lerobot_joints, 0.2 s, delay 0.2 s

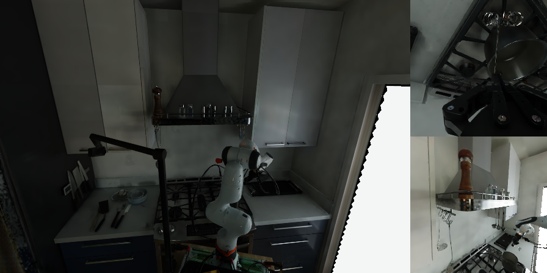R joints -20 10 0 -117 37 122 -97, 576 -97 235, 17 47 -87, -82 55 14, 2. Camera -803 -41 1051, 94 20 -29, 21 -98 1
{"j1.pos": -20.1, "j2.pos": 10.0, "j3.pos": 0.1, "j4.pos": -117.2, "j5.pos": 37.3, "j6.pos": 121.9, "j7.pos": -96.5, "grip.pos": 3}

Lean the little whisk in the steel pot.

{"j1.pos": -20.1, "j2.pos": 3.6, "j3.pos": 3.3, "j4.pos": -123.0, "j5.pos": 46.3, "j6.pos": 117.1, "j7.pos": -111.3, "grip.pos": 0}
